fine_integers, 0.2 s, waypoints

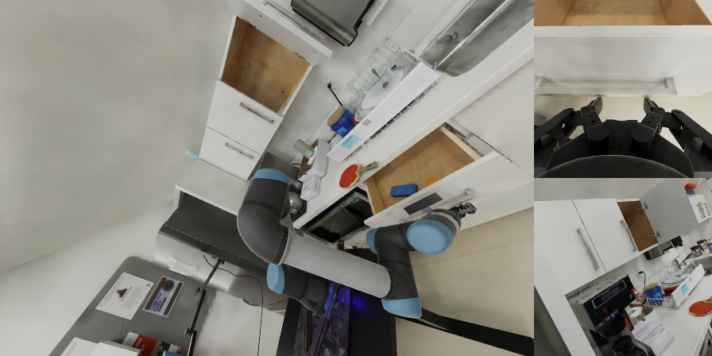R 341 -443 -121, 62 17 -77, 27 -96 0, 70. Camera -50 -759 571, 51 85 -16, 31 -36 -88
34082,-44290,-12079,-28441,-3993,-10304,6971

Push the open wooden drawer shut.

36621,-43395,-12079,-28409,-4010,-10324,7007
